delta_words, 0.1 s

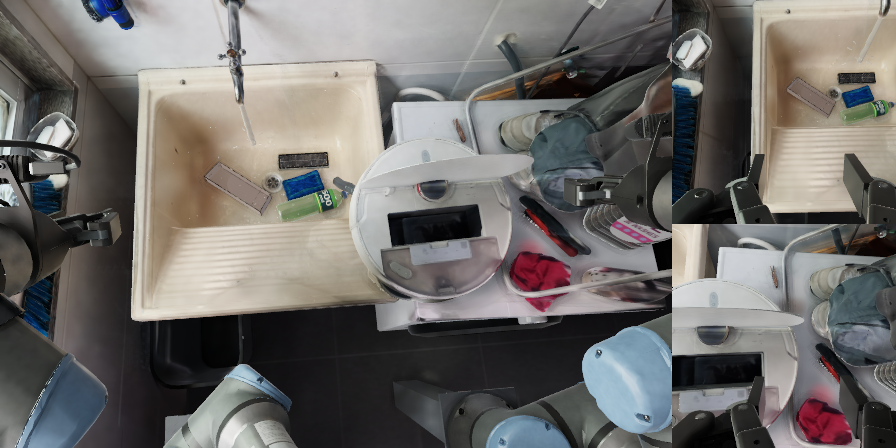R 390 579 230, 1 89 45, 99 -6 9, 52. L -300 550 160, -4 87 48, 100 1 6, 55. Camera 980, 4 96 27, 100 -4 0

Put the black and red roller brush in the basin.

R right 25 down 52 away 17 tipnear 4 ccw 6 tipright 6 close 1 L open 1
